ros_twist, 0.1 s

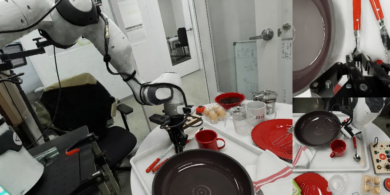R 512 91 32, -26 -21 -94, -3 98 -21, 24. Camera 240 -475 551, 31 88 -35, 87 -41 -27

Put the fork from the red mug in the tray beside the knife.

twist: {linear: {x: 0.001, y: -0.004, z: -0.002}, angular: {x: 0.00, y: 0.00, z: 0.00}}
gripper: {position: 0.000}
